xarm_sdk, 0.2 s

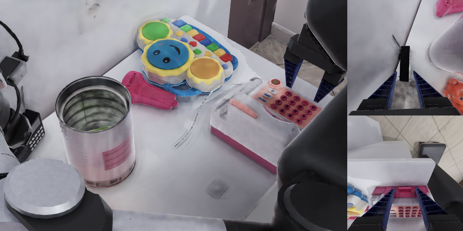R 239 -247 29, 0 26 -97, -100 -2 0, 58. L 557 233 87, 31 -36 -88, -91 -37 -16, 48. Camera -75 510 877, 43 -49 -76, -75 -66 0
right.set_servo_cartesian([239.0, -247.1, 29.1, -179.7, 14.9, -88.6])
right.set_gripper_position(474)
left.set_servo_cartesian([557.2, 233.2, 87.3, -169.4, -26.5, -72.5])
left.set_gripper_position(395)

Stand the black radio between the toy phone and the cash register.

right.set_servo_cartesian([239.6, -260.4, 54.0, -179.9, 14.8, -89.0])
right.set_gripper_position(473)
left.set_servo_cartesian([565.1, 223.7, 64.8, -170.1, -27.1, -71.6])
left.set_gripper_position(397)
